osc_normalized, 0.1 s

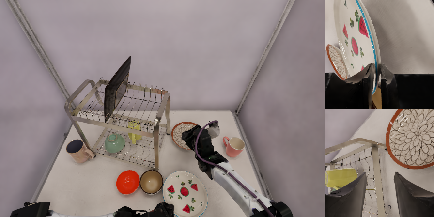R 412 -174 194, 90 5 -43, -28 -68 -67, 40. L 108 -89 101, 21 -71 -67, -51 51 -70, 8. Camera -51 -56 877, 69 1 -72, 1 -100 0

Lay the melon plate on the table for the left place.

[0.017, -0.112, -0.135, 0.048, 0.071, -0.099, 0.17, -0.051, 0.089, 0.043, 0.001, -0.015, 0.059, 1.00]
